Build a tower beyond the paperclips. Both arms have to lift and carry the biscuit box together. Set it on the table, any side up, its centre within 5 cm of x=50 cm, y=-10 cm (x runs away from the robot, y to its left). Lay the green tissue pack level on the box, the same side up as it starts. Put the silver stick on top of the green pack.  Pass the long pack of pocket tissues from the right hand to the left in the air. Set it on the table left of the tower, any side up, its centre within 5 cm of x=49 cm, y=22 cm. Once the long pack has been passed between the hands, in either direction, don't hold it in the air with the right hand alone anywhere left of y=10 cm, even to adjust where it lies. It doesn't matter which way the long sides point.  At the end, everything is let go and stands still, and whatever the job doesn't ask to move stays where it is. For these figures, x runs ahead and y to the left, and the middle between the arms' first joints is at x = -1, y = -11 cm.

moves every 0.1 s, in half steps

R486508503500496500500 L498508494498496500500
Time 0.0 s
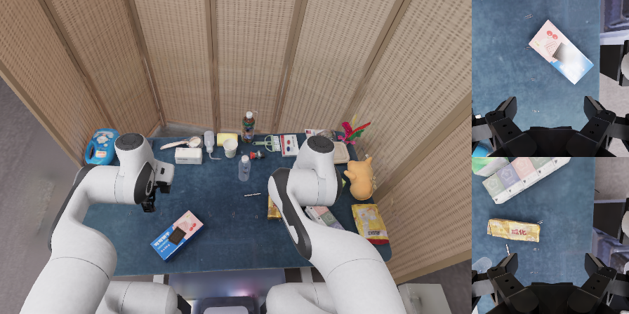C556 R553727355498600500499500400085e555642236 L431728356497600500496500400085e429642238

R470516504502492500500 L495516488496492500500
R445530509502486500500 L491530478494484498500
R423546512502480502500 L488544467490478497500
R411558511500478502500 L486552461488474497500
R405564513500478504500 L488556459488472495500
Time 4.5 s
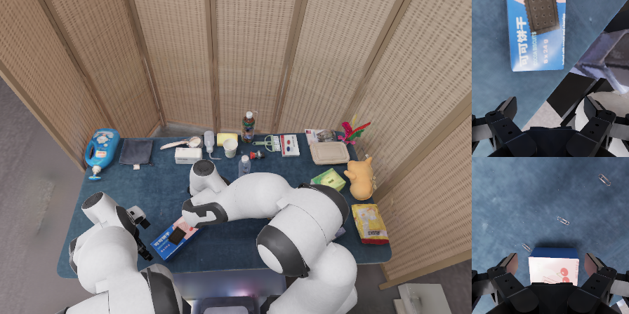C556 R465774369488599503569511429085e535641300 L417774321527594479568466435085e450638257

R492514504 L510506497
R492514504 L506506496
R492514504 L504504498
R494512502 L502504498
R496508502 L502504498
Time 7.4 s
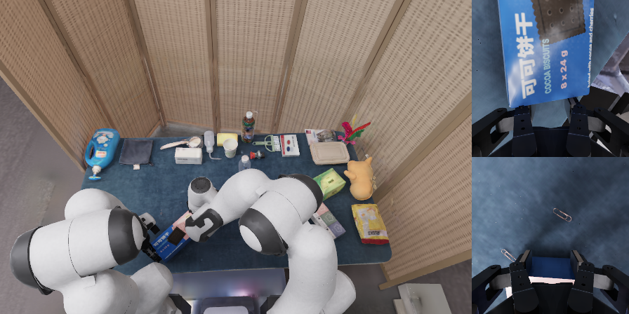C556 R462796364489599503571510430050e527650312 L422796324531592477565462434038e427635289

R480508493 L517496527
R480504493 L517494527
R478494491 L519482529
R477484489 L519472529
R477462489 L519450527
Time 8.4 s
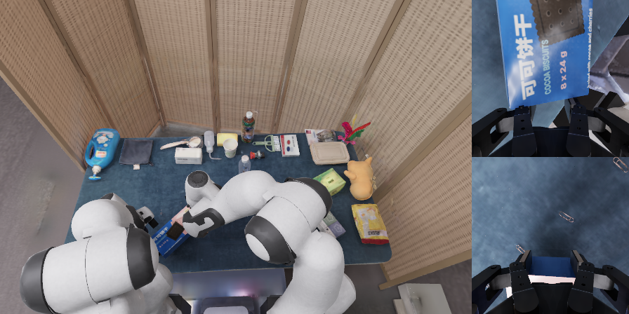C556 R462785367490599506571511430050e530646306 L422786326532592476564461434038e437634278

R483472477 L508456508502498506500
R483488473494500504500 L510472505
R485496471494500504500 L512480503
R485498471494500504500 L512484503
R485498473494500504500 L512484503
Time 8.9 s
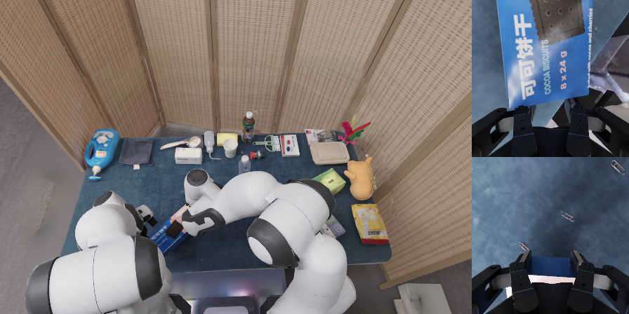C556 R461783367490599506571511430050e531645305 L422783326531592477565461434038e441635274

R485498473494500504500 L512484503
R485496475494500504500 L512482505
R483496477 L510482505
R481494477 L508484506
R481494477 L508484506
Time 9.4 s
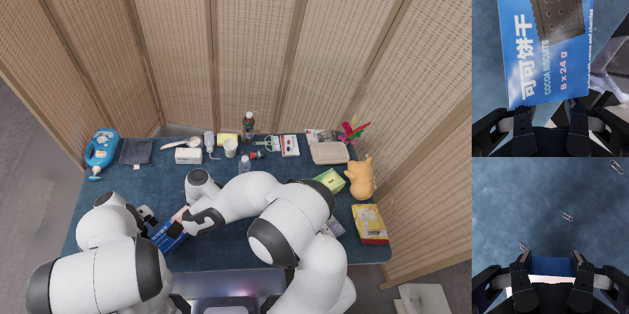C556 R462783367490599505571510430050e531645305 L423783326531592477565461435038e441635274

R481494477 L508484506
R481494477 L508484506
R481494477 L508484506
R481494477 L508484506
R481494477 L508484506
R481494477 L508484506
R481494477 L508484506
R487494481496504504500 L509484515502502502500
R491496483496506504500 L513484523502506502500
R506496492496516504500 L520486545502514502500
R520496501498524504500 L524486567502522502500
R533496512498532504500 L531490590500530502500
R539496516498536504500 L539496604498538502500
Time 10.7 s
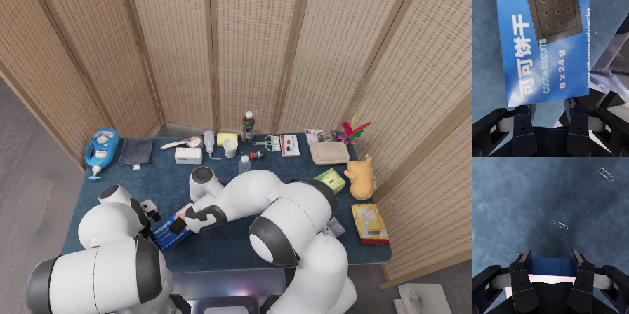C556 R467784370491599505564509423050e532645305 L424781332527593476559464428038e440635275

R526494507500528504500 L536502586496528500500
R528496509500530504500 L539508590496528498500
R525496511500534506500 L541510594496530496500
R514494505500528506500 L534510580496524498500
R517494511502530506500 L541510588496526498500
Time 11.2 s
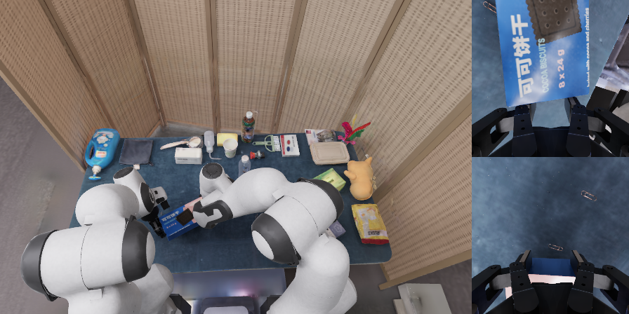C556 R476784374493600506550508414050e534644306 L427781345522593471546464419038e433635285

R519494515502532506500 L545512594496530498500
R510494509502526506500 L542510580496524500500
R513494513502528506500 L548510587496526498500
R515494517502532506500 L551510591496528498500
R505492510502526506500 L546506577496524500500
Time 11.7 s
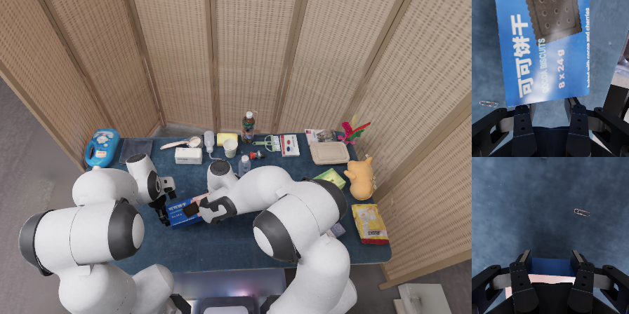C556 R484785379495600507535508407050e535644306 L431782358517593468532464412038e426637296

R509492515504528508500 L552508583496526500500
R511492519504532508500 L555508589496530500500
R503492512504526508500 L550508575496524500500
R507492518504528506500 L556508581496526498500
R507492520504532506500 L558510587496528500500
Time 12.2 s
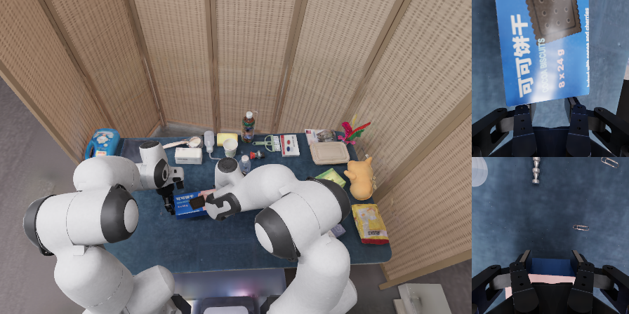C556 R491786383496600508520508402050e537644307 L436782371512593466518464408038e421641305

R497490516504526506500 L550510573496524500500
R501492522504528506500 L556510579496524500500
R503492526504530506500 L558512583496528500500
R493492522504526506500 L550512571496522500500
R497492526504528506500 L554512577496524500500
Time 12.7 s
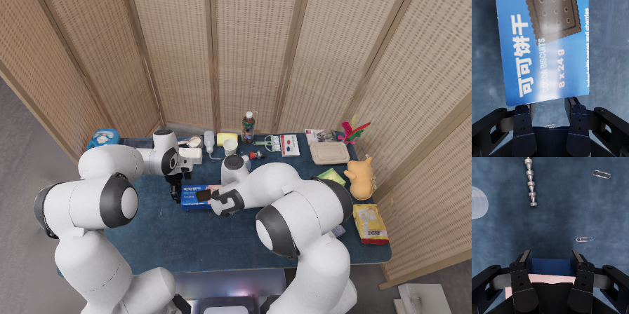C556 R498786386497600508504508400050e537644307 L441782383507593464503464407038e418647315

R498494530506530506500 L556514583496528502500
R491494528506524506500 L548512569496524502500
R492496530506524506500 L548516569496524502500
R492498532506524506500 L545518566498522500500
R486510529506520506500 L535526556498520500500
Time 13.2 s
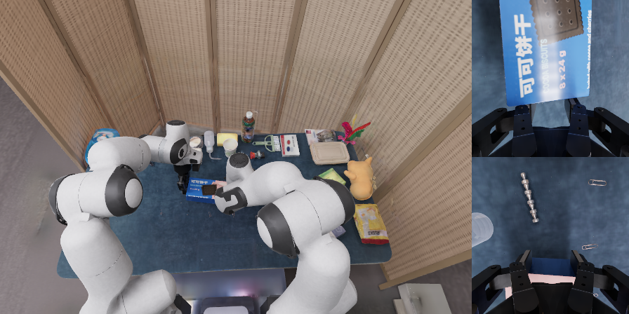C556 R503786389499600509489509401050e538644308 L447783394502593463491463407038e418654325

R483522527506514506500 L528536546498516500500
R477534525506510506500 L519544529498512500500
R475542521504506506500 L511546519498508502500
R473542519504504506500 L507542514498506502500
R473538521504504506500 L507534514
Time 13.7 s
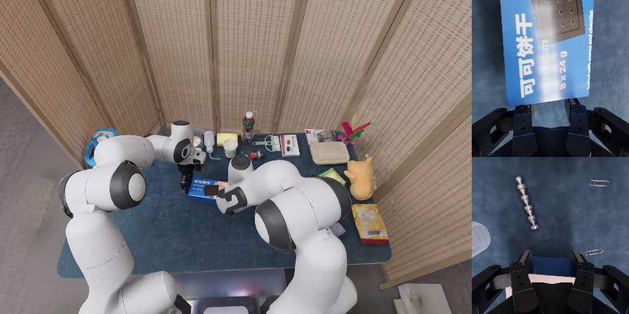C556 R505791389499600509486509401050e537646311 L448790397501592461487461409038e417659331

R473530523504504506500 L505528516
R475526523504504506500 L505526516504504502500
R475524525506502504500 L503526516504504502500
R475522525506502504500 L503524516506504502500
R475520525504502504500 L503522516506504502500
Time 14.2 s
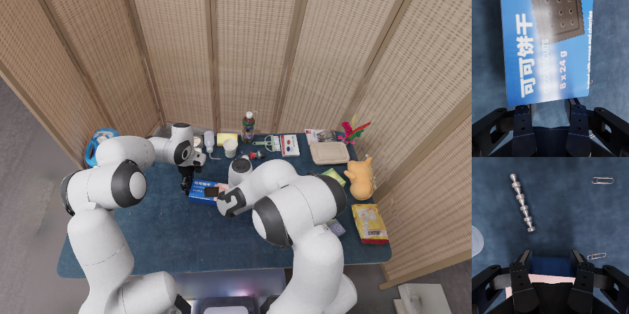C556 R505794389498600509485509401050e536648313 L448793397501592460487461409038e417661333

R477518525504502504500 L503518516504504504500
R477514523504502504500 L503514516504504504500
R477510523504502504500 L505512516504506504500
R477508523504502504500 L503510516506504504500
R477508523504502504500 L503508516506504504500
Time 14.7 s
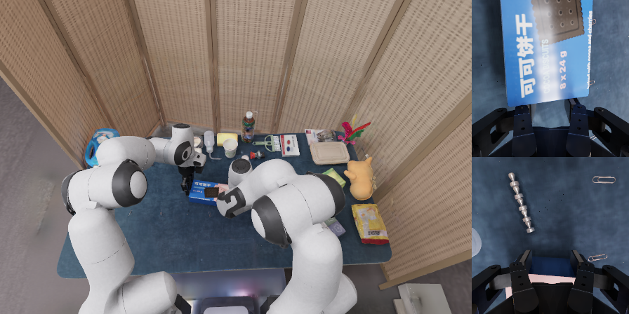C556 R505795389498600509485509401050e536649314 L448794397501592460487461409038e417662333

R477508525504502504500 L503508516506504504500
R477508521504502504500 L505508512
R479506517 L508508506
R481504511 L510506503
R483504511 L510506501
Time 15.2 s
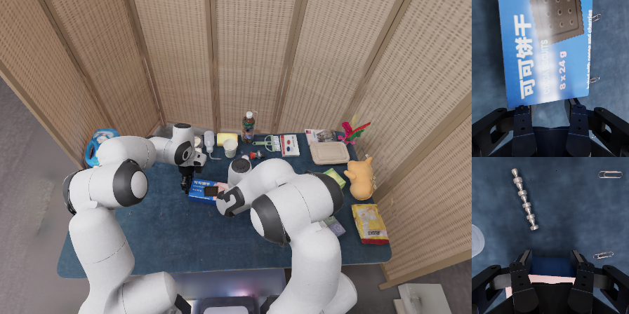C556 R504796390498599510484509402050e535649315 L448795399499593462485462409038e417662334

R483504509 L510506501
R483504509 L510506501
R483504509 L510506501
R483504509 L510506501
R483504509 L510506501
R483504509 L510504501
R483504509 L510504501
R483504509 L510504501
R483504509 L510504501
R487504509 L504504500
R492502508 L500504502
R506500506 L488502503
R518498503 L476500505
R530482502 L466484506
R542466498 L456466508
R550434493 L456434504500500500540
R555404485498502500500 L458404496498500500540
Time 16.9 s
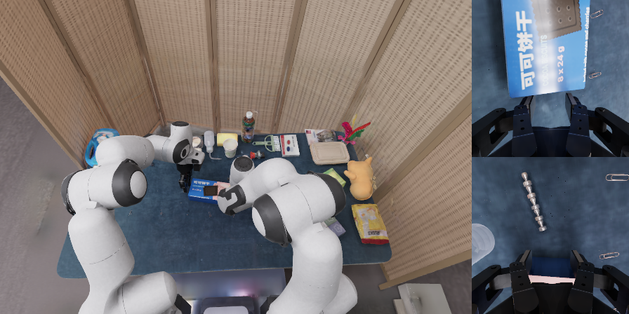C556 R505793393496599512484512402050e537648314 L445792401499593463486463408046e417661332

R576392468494508500500 L469386474500498500540
R597390453490514499500 L482378457502494502533
R615414440488518499500 L491394439504494502521
R626438434486520499500 L494416424504492504509
R628458433486522499500 L492436415504492504500
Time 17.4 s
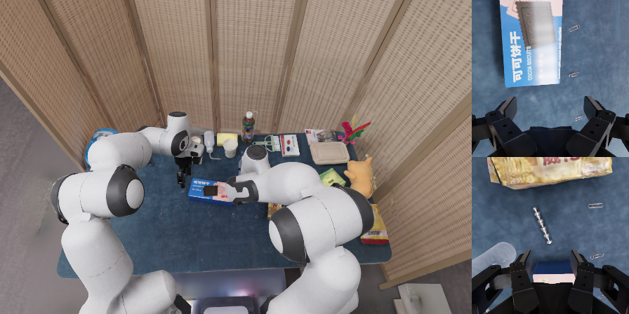C556 R518776391497600509474508404050e545640301 L448776398501594465488465407085e419652323

R597476443488516499500 L486458429502492504500
R593480445488516501535 L485464435504490504500
R593480443488516501535 L487464437506488504500
R605478439488520503534 L493460436508486502500
R589480447490514501521 L487466445506488504500
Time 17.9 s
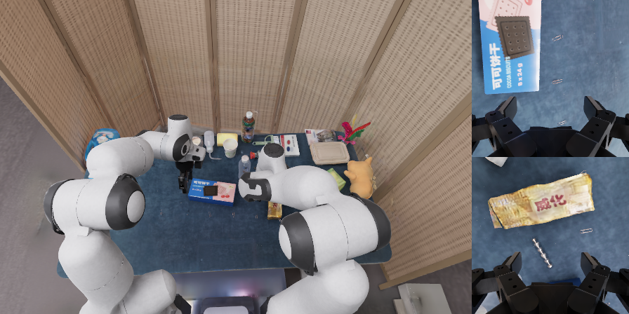C556 R532773387497600505463503407080e549638295 L451770390501594466490466406085e423645314

R593480443490516503509 L487462443508488506500
R595482441488518503500 L489462439508488506500
R604484435488520505500 L493458436508486506500
R585488442490516505500 L487466443508488506500
R587490440490516505500 L485464443508488506500
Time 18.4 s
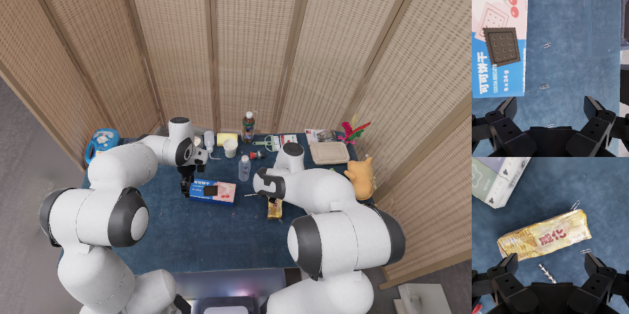C556 R547771383497600501452499412085e553636291 L454764383502595468493468405085e428640304

R587492438488518505500 L487464441508486506500
R596494435488520505500 L489462437510484507500
R579494440490516505500 L485470447508488506500
R583494440490516507500 L483472449508488506500
R583494436490518507500 L483474451508488506500
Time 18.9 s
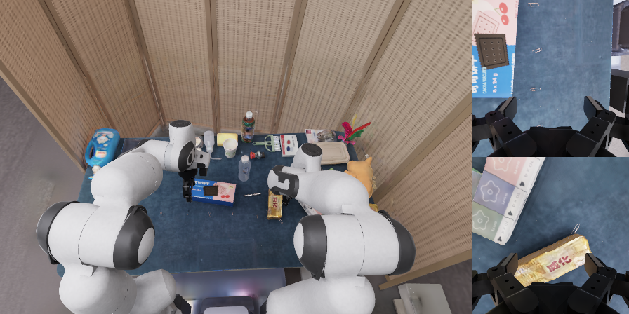C556 R561771379495600497443495418085e556636289 L457759376502596471498471404085e433637294

R592494435489522509500 L485474451508488506500
R573494440492516508500 L482480459506490506500
R575494440491516510500 L482482463506492506500
R577494438489518509500 L482486469506492504500
R585494436489522511500 L483488471504492504500
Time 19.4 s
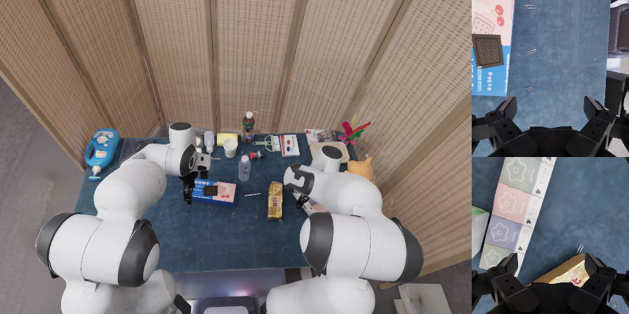C556 R576771374493599493433490426085e559636288 L458756373501596473501473404085e437636288

R569494446491516510500 L481492473504494502500
R573496448491516510500 L481494477502494502500
R575500450491518512500 L481494479502494502500
R583504446489522511500 L481496479502496502500
R567506453491516510500 L481496481
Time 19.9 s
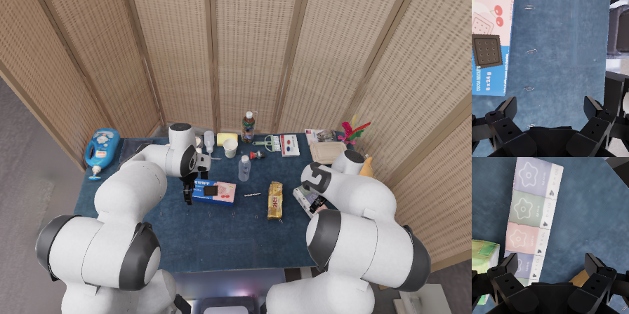C556 R590771368488599492425486435085e562636287 L458756372502596473501473404085e437635286

R570518456489516509500 L481496481
R572530458489516511500 L481494483
R578538456487518511500 L481492489
R570536460487514509500 L484494495
R564538461489514509500 L490496499
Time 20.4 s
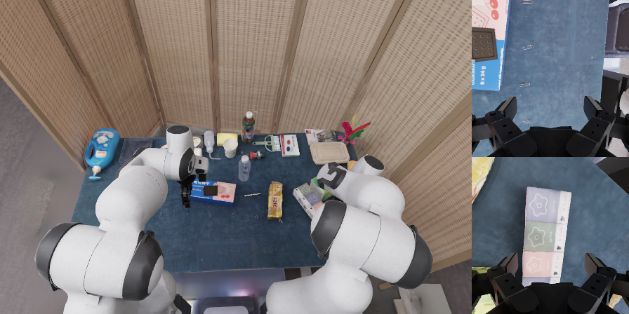C556 R602774364484598491419482444085e564637291 L455755369501597474504474404085e439635282

R554534465489512509500
R548532466491510510500 L502502504
R542528468491508510500 L504504504
R538524470492508508500 L506504504
R532520470494506508500 L506504504
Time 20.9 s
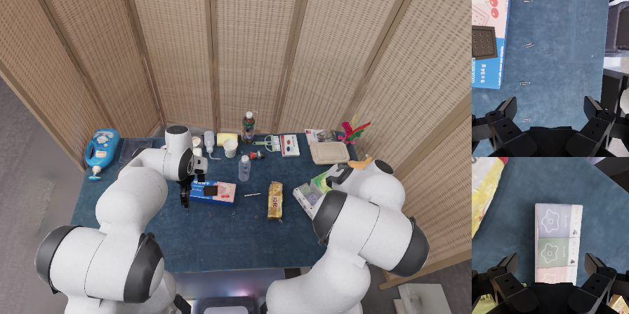C556 R609778362482598490416479449085e567639297 L455755369500597474503474403085e440635281

R521514473494504508500 L506504504
R520512471496504508500 L506504504
R520512471496504508500 L506504504
R522514471496504508500 L506504504
R524514469494504508500 L506504504
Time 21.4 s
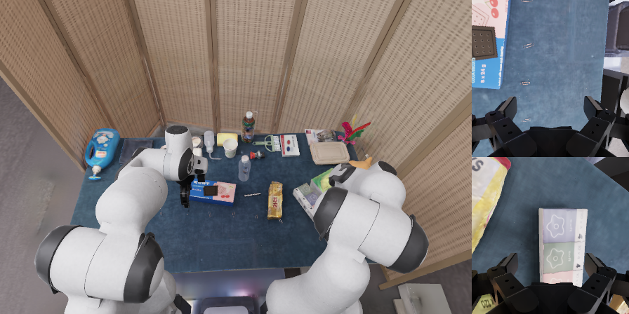C556 R612779361481598490415478452085e568640299 L455755369500597474503474403085e440635281

R520514471494504508500 L504504504
R515512473494504508500 L504502504
R511510475496502508500 L504500504
R507508474496502508500 L504498504
R507506474496500508500 L502498504
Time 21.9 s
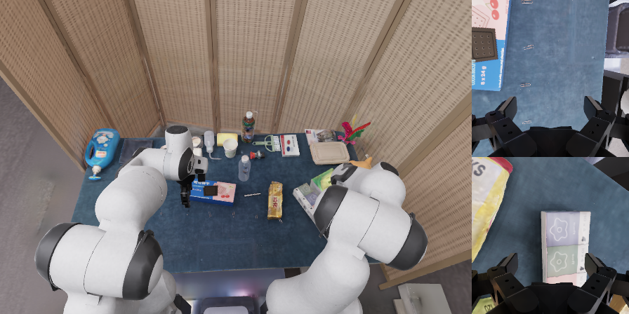C556 R614780361480597489415477453085e568640300 L455755369501597474503474404085e439635282

R507506474496500506500
R507506478
R505504486
R500502494
hold
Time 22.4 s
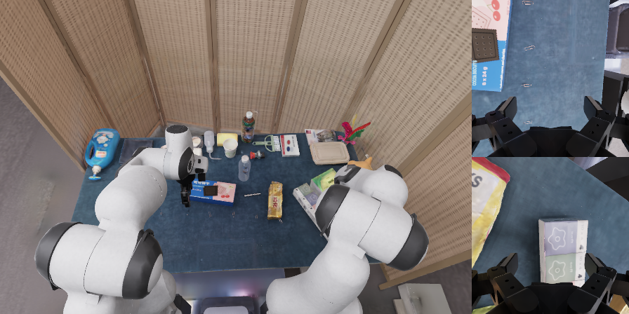C556 R615781358478597487415474454085e569641301 L456755370502597474503474403085e439635283

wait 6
R490508499
R484514497
R476526491
R469536486
R467542480
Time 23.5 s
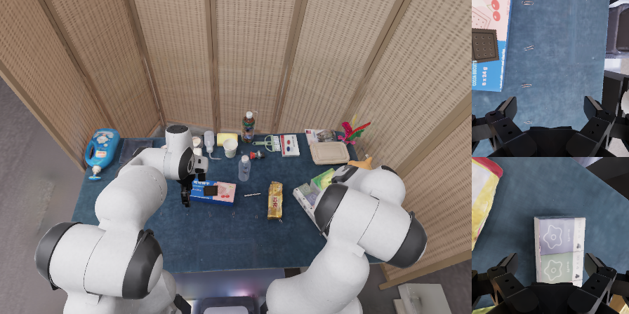C556 R612783358477596487416473454085e569641302 L456755370502597474503474403085e439635283

R467544478
R469542478
R471540478
R471538478
R471538478
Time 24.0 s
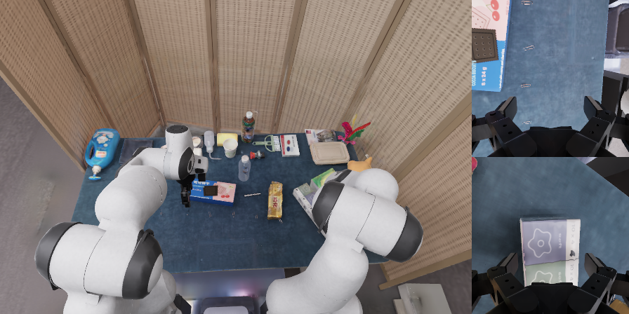C556 R606790355476596486416473454085e568642304 L456755370502596474503474404085e439635283

R479534483507500490500
R485532487511500483500
R494526492515500473500
R496522494520500467500
R496514494520502467500
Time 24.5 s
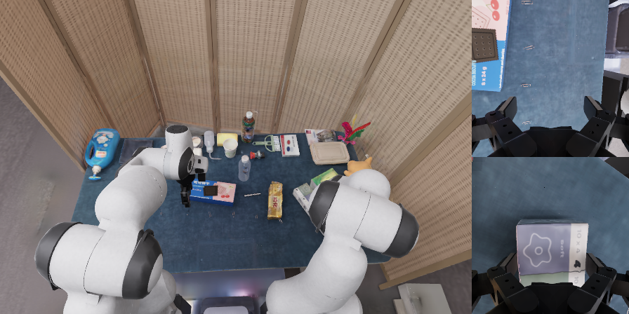C556 R606796354489599493414487451085e567642306 L456755370501596474503474404085e439635283

R494508494518502471500
R490500493513504481460
R490496493509504488460
R490490495506504494460
R492488496504502496460
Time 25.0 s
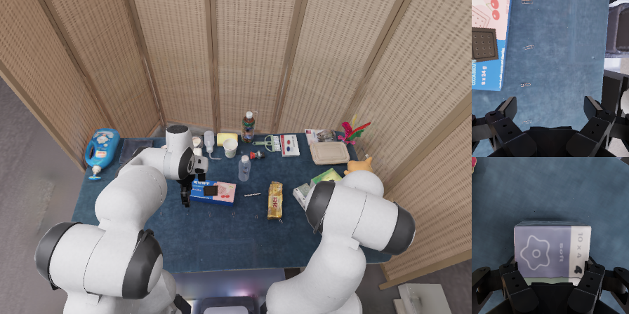C556 R607798354499600498413498451066e565642306 L455755370501596474503474404085e439635283

R490486495504502496460
R490486493504502496460
R490476495504502496460
R490466495504502496460
R488430493
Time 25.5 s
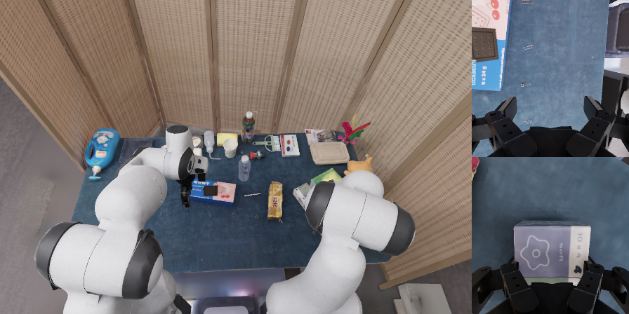C556 R607797354500600498413499451065e565642304 L455755370501596474503474404085e439635283

R486396493
R474366493506504502490
R464346492510504505490
R458360492512502505490
R462382490512502503490
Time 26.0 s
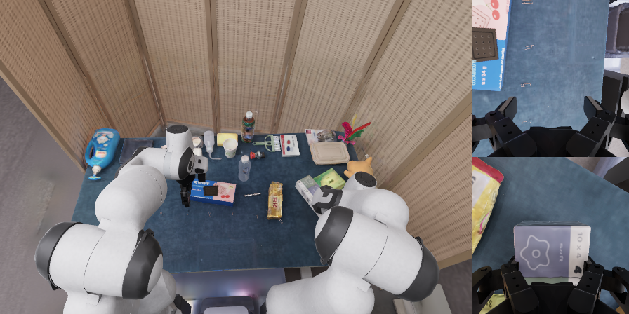C556 R606778356500600496413498451065e565636285 L455755370501596474503474404085e439635283

R471424484510502501490
R481460481508502500490
R487484483
R491494483
R493494488
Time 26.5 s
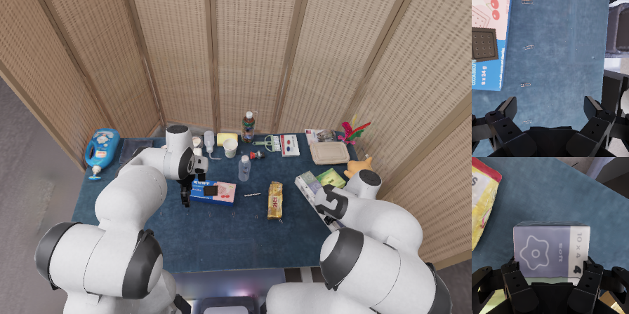C556 R604771355498600498412498452064e565635273 L455755370501596474503474404085e439635283

R495492490
R496490492
R496488496
R496490500
R496492500
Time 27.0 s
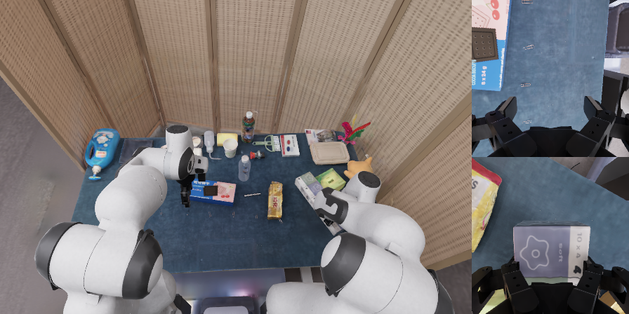C556 R603770353499600500412499452064e565635271 L455755370501596474503474404085e439635283

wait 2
R502504502
R504504502
R504504502
R504504502
R504504502
R504504502
R504504502
R504504502
R488504503498494498490
R474504503498488498490
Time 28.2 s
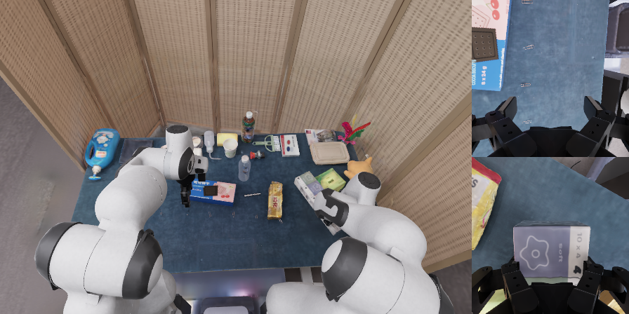C556 R602770353500600501413500451064e565635269 L455755370501596474503474404085e439635283

R446504503498478498490
R420504502498470500490
R414502501500468502490
R404496501502464502490
R400490499504462502490
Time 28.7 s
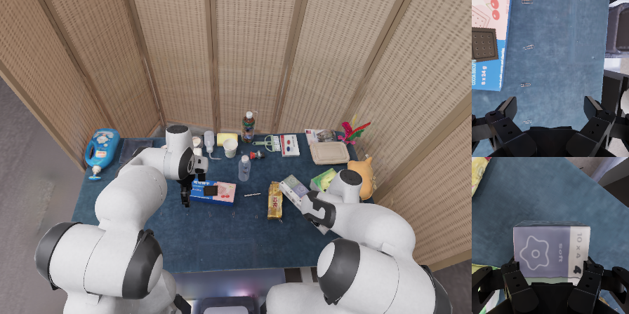C556 R590772355502600498422500438064e563634270 L455755370501596474503474404085e439635283

R404486497504462504490
R400484497506460504490
R398484495506458504490
R402484495504462504490
R400484495504460506490
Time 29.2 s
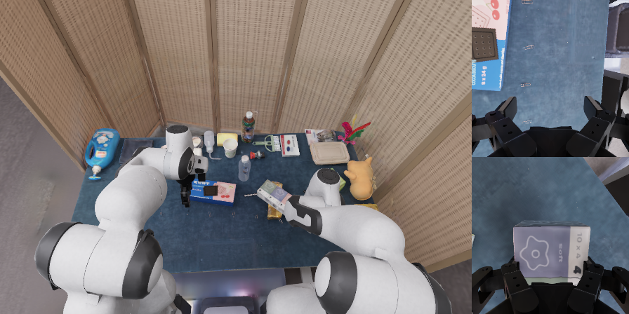C556 R573772356502600498438500422063e562634267 L455755370501596474503474404085e439635283

R398486495504460506490
R402486493502462506490
R398486493502462506490
R394486492502460508490
R398486493502464508490
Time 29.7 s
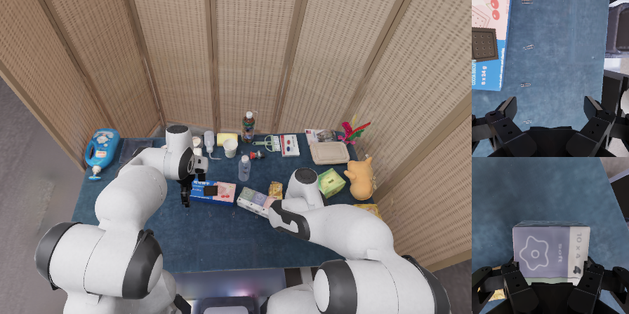C556 R557771357504600499458501409064e561634267 L455755370501596474503474404085e439635283

R396486495501466510490
R394488496499470510490
R396488499500472508490
R396488505500474508490
R393488510500476508490
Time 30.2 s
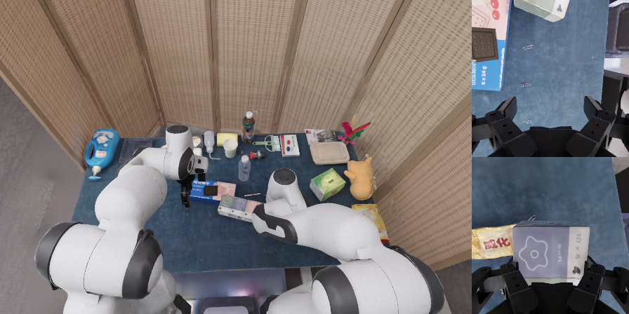C556 R539770356503600501475501403065e560634268 L455755370501596474503474404085e439635283

R395490517500478508490
R395496521498478506490
R395500523496478504490
R395504523496478504490
R395506523494480504490
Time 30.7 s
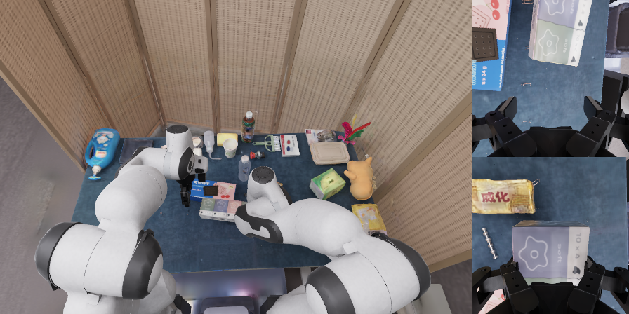C556 R521768358502600502488503401065e557634272 L455755370501597474503474404085e439635283

R401506521494482504490
R411506519494484504490
R423504516494486504490
R443504513494490504490
R453502510494492506490
